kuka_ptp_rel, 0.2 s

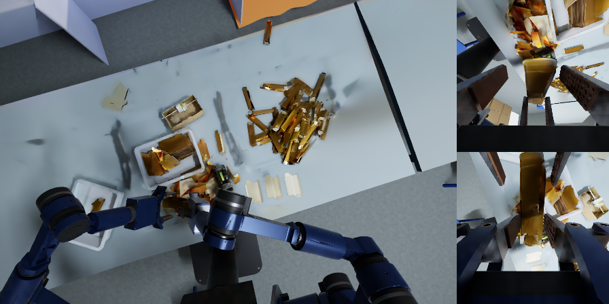R joints 37 68 -58 128 84 -14, 411 14 417, 10 33 -94, 97 -26 1, 35. L joints -29 56 -60 45 -92 55, 423 82 399, -10 -36 -93, 96 -27 0, 73. Camera 515 -140 1133, 7 -2 -100, -20 -98 0

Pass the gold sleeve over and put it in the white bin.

R: PTP_REL {A1 -0.12, A2 -0.15, A3 -0.21, A4 -0.08, A5 -0.15, A6 0.35}
R: GRIP(0.0)
L: PTP_REL {A1 -0.05, A2 0.12, A3 -0.02, A4 -0.02, A5 0.03, A6 0.23}
L: GRIP(71.5)
